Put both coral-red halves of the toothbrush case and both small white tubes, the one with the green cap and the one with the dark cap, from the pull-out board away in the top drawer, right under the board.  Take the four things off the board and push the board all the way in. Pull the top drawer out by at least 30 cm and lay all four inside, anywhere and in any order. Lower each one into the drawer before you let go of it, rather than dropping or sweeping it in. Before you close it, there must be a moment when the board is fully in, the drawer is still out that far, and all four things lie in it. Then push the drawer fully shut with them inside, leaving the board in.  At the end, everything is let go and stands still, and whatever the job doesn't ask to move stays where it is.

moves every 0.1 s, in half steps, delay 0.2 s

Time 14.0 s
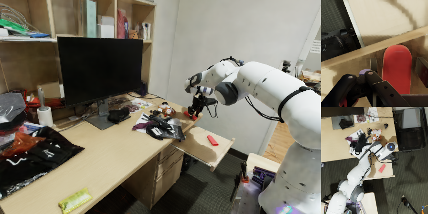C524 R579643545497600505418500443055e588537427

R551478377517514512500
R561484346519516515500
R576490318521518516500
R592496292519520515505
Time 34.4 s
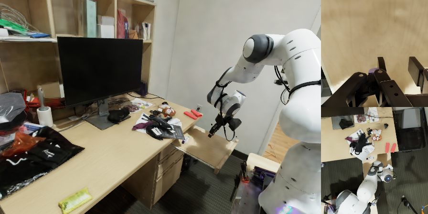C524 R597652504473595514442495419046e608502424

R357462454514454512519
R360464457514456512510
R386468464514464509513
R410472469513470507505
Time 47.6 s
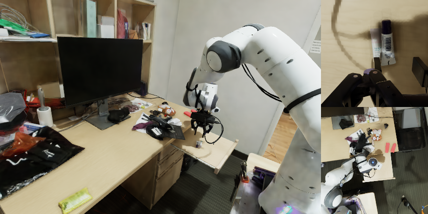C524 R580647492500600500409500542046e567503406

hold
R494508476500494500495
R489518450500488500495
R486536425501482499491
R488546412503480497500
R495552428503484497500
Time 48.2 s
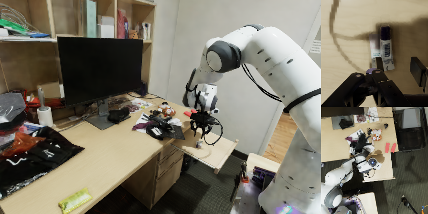C524 R578649489498600499408499540041e566504406

R501556449504490496500
R512544486504494496500
R521538510504496496500
R523524525506498497500
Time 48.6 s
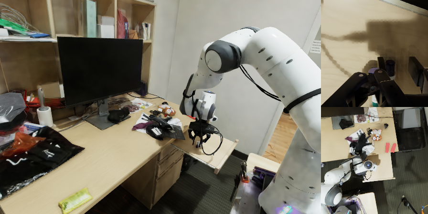C524 R575658479498600498406499533037e565505406

R519514532506498497500
R513508526506498497500
R508504517
R504504510
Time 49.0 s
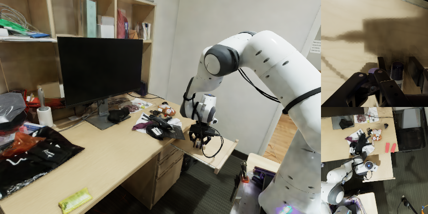C524 R577661480498600498406499533037e566508408

R504504504
R504504504
R506504503
R504502502501500499463
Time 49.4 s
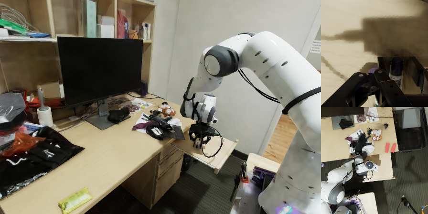C524 R577662482499600499406499533037e566509409

R503500500501500499464
R500500500500500500466
R500500497500500500475
R500500497500500500483
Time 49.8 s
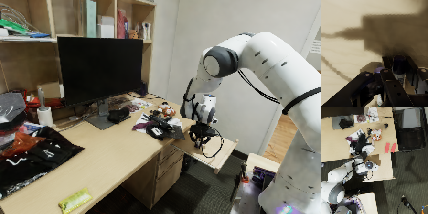C524 R578662482500600500405500532017e566509409

R499500499500500500483
R499500499500500500483
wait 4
R500480497
R501460499
R501432499
R503406497
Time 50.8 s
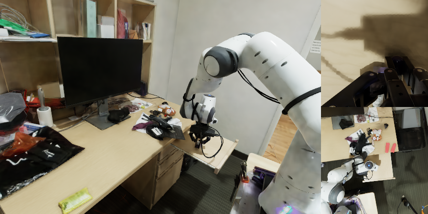C524 R578662482500600500405500532017e566509408

R502404490
R502410482494502503490
R504436475491502503490
R506458472490504501490
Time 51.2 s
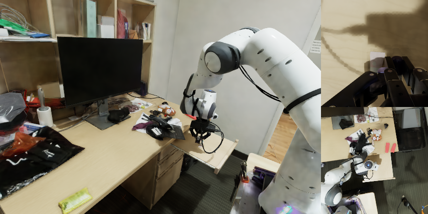C524 R577652485500600504405499531017e565504405

R508474473492504500490
R508480476490504498490
R508482479492502500490
R508482482492502500490
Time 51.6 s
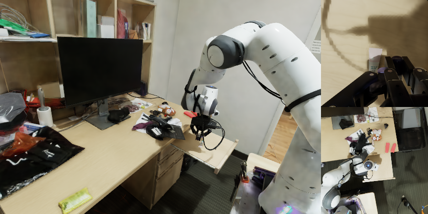C524 R577649484499600504405498531017e566500403

R506482486494502500490
R503484489
R499490493
R499496496
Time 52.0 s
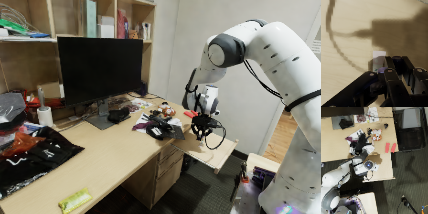C524 R578648483500600501405500532017e566499403

hold
R501504501
R500504503
R501504504
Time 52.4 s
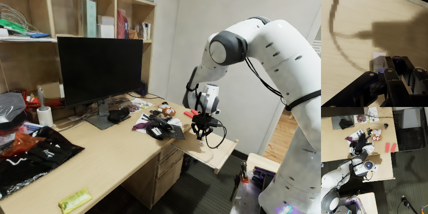C524 R578646481499600500405499532017e567497402

R501504504
R501504504
R501504504
R501504504
R501504504
R501504504
R501504504
R501504504
R500504506
R500504506
R500502506
R498502504
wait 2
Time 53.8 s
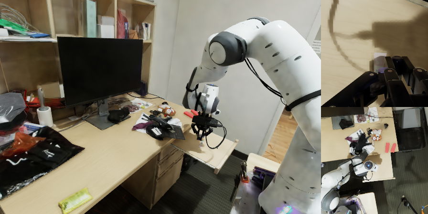C524 R578647482500600500405500532017e566498402

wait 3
R498470516
R494442531
R489432549499476501490
R479432553497450503490
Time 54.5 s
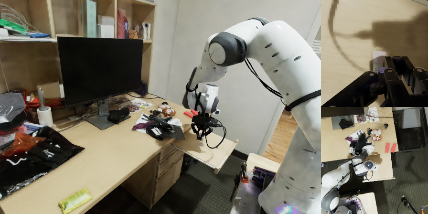C524 R578646483500600501405500532017e567498402

R471444563494428503490
R473454573493416504490
R472466584493410504490
R472478595493406504490
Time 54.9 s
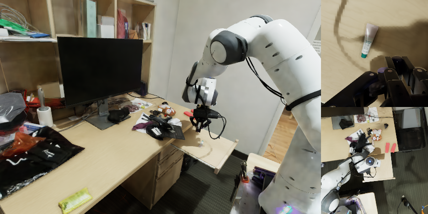C524 R575637494502600502400502504017e569497404

R471494597494406503490
R469508595493404501490
R462530594494426500490
R456546596496446501490
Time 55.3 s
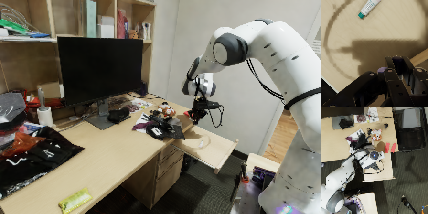C524 R572633508500600502409501459017e573501409

R460552580496468501490
R466554563496480501490
R473544542496488501490
R479530528496492501490
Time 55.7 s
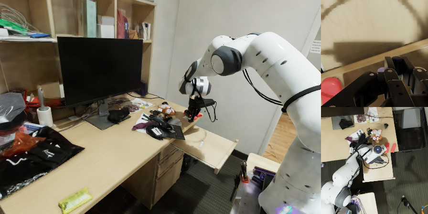C524 R567638520500600501419501441017e575511416

R485514517494494503490
R490504510494496503490
R491498505496498504490
R494496503
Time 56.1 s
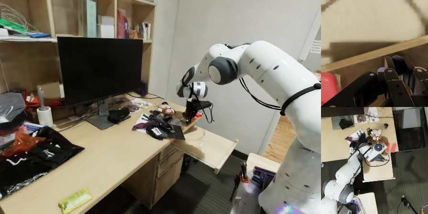C524 R565643523501600501421502439017e575517419

R493496498
R493496498
R494498497496498501516
R497498500497498500516
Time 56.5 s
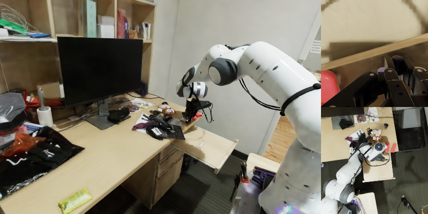C524 R565643523500600501421501439017e576518419

R499500499499498501516
R500500500500498500510
hold
hold
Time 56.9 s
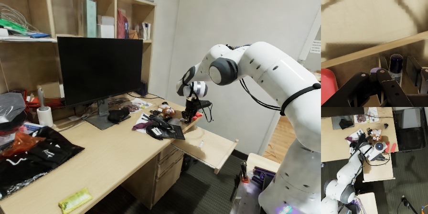C524 R564642523499600499421499439033e576518420

hold
R516494476
R534488454
R546488438504524502500
R549486429508550503500
R545486422511570503505
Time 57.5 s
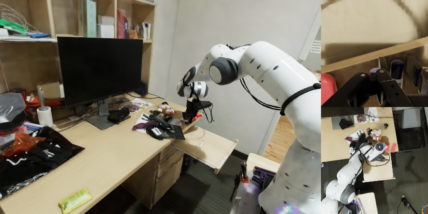C524 R567643521500600499421499438033e576517419

R545490413514582503505
R549496407514588500507
R556498402517592500500
R562500400516592499505
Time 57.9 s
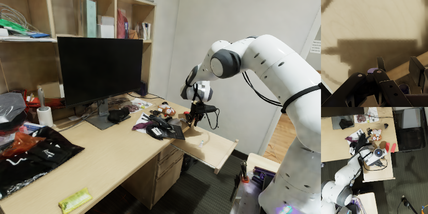C524 R573645512498600503405499468039e574510415

R569498399516594499500
R566494407516584499505
R562490417516576499500
R545484440513552499500
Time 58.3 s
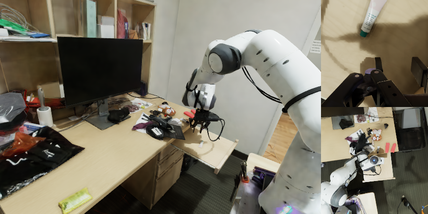C524 R580649500501600508400500510044e570506410

R532478461510534499500
R520474478507520499500
R516472488507514499500
R516474491507512499500
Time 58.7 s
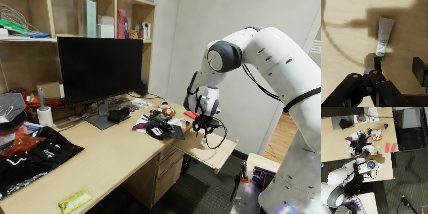C524 R584650494503599510404500527046e568504408

R517476489507510499500
R513480488506508497500
R509486489
R504494493e504490496
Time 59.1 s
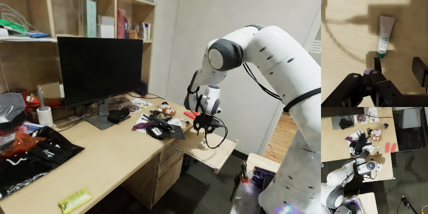C524 R585648494503599512405499531046e568503407

Re507494502
hold
R500504503
R497504503
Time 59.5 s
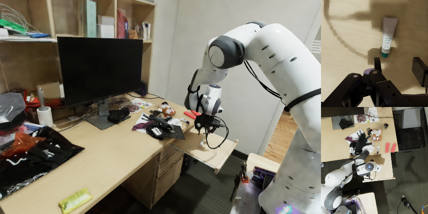C524 R586646493505599514406500533046e568501405

R497504503
R498504504
R500502506
R500500506
